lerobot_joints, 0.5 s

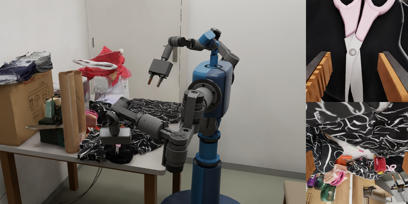R joints 27 50 -100 -63 -69 -5, 386 -143 222, 21 53 -82, -93 37 1, 68. L joints -5 -5 -112 -122 70 53, 355 400 70, 26 -58 -77, -91 -41 0, 34. Camera -337 1655 812, 35 -87 -34, -93 -38 0
{"right_j1.pos": 27.4, "right_j2.pos": 50.0, "right_j3.pos": -100.2, "right_j4.pos": -62.5, "right_j5.pos": -68.7, "right_j6.pos": -5.3, "right_grip.pos": 100, "left_j1.pos": -5.5, "left_j2.pos": -5.1, "left_j3.pos": -112.3, "left_j4.pos": -122.1, "left_j5.pos": 69.6, "left_j6.pos": 52.6, "left_grip.pos": 50}

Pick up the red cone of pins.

{"right_j1.pos": 27.4, "right_j2.pos": 50.0, "right_j3.pos": -100.2, "right_j4.pos": -62.5, "right_j5.pos": -68.7, "right_j6.pos": -5.3, "right_grip.pos": 100, "left_j1.pos": -20.1, "left_j2.pos": 12.2, "left_j3.pos": -108.0, "left_j4.pos": -121.1, "left_j5.pos": 78.7, "left_j6.pos": 36.4, "left_grip.pos": 60}
